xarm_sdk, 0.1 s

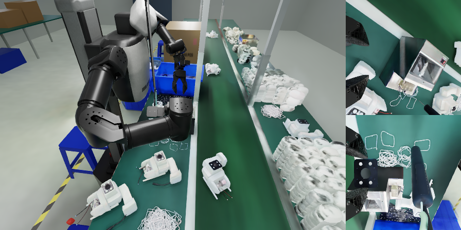R 271 -165 232, -12 61 -78, -7 78 62, 53. L 259 230 174, 10 -63 -77, -87 -43 23, 53. Camera 347 -840 819, -10 78 -62, 99 13 0
right.set_servo_cartesian([271.3, -165.0, 231.6, 141.6, -2.8, -172.8])
right.set_gripper_position(487)
left.set_servo_cartesian([259.0, 229.9, 174.3, 163.4, -36.2, -54.1])
left.set_gripper_position(487)

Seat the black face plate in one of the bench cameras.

right.set_servo_cartesian([268.9, -177.8, 228.0, 145.0, -0.9, -171.0])
right.set_gripper_position(422)
left.set_servo_cartesian([259.1, 240.2, 168.2, 166.5, -33.5, -56.8])
left.set_gripper_position(488)
